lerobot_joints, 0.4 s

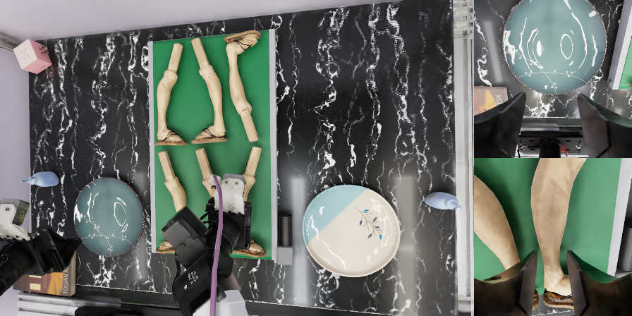R joints 41 112 83 -50 16 45, 303 -67 63, 32 -8 -94, -10 -99 5, 35. L joints -3 77 71 -61 -1 -3, 276 297 180, 40 1 -92, 1 -100 -1, 62. Camera 453 -198 705, -1 20 -98, -1 -98 -20
{"right_j1.pos": 41.3, "right_j2.pos": 112.2, "right_j3.pos": 83.2, "right_j4.pos": -50.5, "right_j5.pos": 16.0, "right_j6.pos": 45.3, "right_grip.pos": 40, "left_j1.pos": -3.2, "left_j2.pos": 77.1, "left_j3.pos": 71.0, "left_j4.pos": -60.6, "left_j5.pos": -1.3, "left_j6.pos": -2.8, "left_grip.pos": 71}

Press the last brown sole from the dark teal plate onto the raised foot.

{"right_j1.pos": 41.9, "right_j2.pos": 109.1, "right_j3.pos": 88.0, "right_j4.pos": -58.6, "right_j5.pos": 16.0, "right_j6.pos": 45.4, "right_grip.pos": 40, "left_j1.pos": -3.2, "left_j2.pos": 77.1, "left_j3.pos": 71.0, "left_j4.pos": -60.6, "left_j5.pos": -1.3, "left_j6.pos": -2.8, "left_grip.pos": 71}
